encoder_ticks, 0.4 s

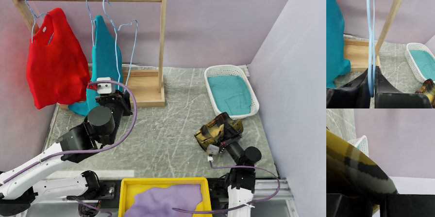R joints -16 1 1 -2 -43 -91, 238 -280 184, 89 45 -3, 3 1 100, 7. L joints -62 53 67 -16 -53 -18, 240 129 416, 99 -15 -2, -14 -95 27, 3. Camera -173 29 974, 53 -4 -85, -2 -100 4
1864,2058,2055,2021,1558,1015,7,1344,2655,2810,1865,1443,1846,3

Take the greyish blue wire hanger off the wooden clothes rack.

1864,2058,2055,2021,1558,1015,0,1446,2788,2739,2132,1491,2046,0
